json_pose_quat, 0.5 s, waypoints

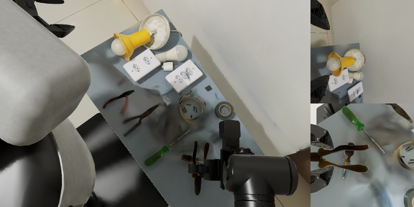R 305 -229 54, -14 24 -96, 76 -60 -26, 39. L 264 352 244, 78 -18 -59, -23 -97 0, 92. Camera 151 -201 971, 18 24 -95, 79 -61 0
{"right": {"position": [0.305, -0.229, 0.054], "rotation": [0.138, -0.895, -0.424, 0.011], "gripper": 0.039}, "left": {"position": [0.264, 0.352, 0.244], "rotation": [0.053, 0.887, -0.102, 0.447], "gripper": 0.092}}

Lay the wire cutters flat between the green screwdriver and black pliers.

{"right": {"position": [0.309, -0.229, 0.069], "rotation": [0.137, -0.894, -0.426, 0.005], "gripper": 0.000}}
